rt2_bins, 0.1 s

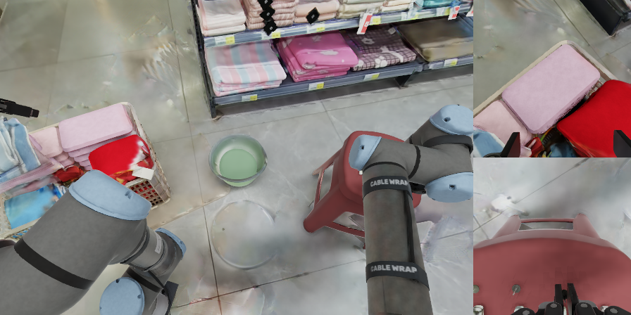R 521 -377 449, 0 0 -100, 2 100 0, 9. L 373 678 604, 48 0 -88, 0 -100 0, 87. Camera 87 -38 1171, 47 14 -87, 28 -96 0

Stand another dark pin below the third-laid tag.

0 128 128 127 128 128 128 254 128 128 128 128 128 128 1
